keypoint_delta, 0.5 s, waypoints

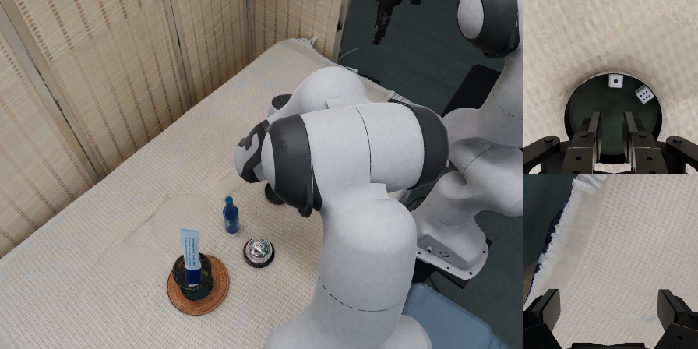R 346 720 999, -1 100 0, -23 0 -97, 72. L 57 942 609, -1 100 -1, 45 0 -89, 17. Camera 986, 0 83 56, 100 -1 0

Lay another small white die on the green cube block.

R500500500501500504499500496 L500517501497501505503500498
